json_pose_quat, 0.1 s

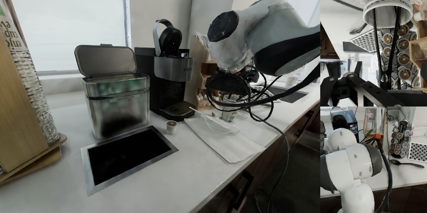R 536 -124 213, 17 -86 -48, 98 19 1, 88. Camera 273 481 331, 73 -54 -42, -57 -82 4
{"arm": {"position": [0.536, -0.124, 0.213], "rotation": [0.394, 0.548, 0.664, -0.321], "gripper": 0.088}}

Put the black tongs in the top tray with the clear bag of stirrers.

{"arm": {"position": [0.539, -0.147, 0.186], "rotation": [0.390, 0.555, 0.660, -0.325]}}
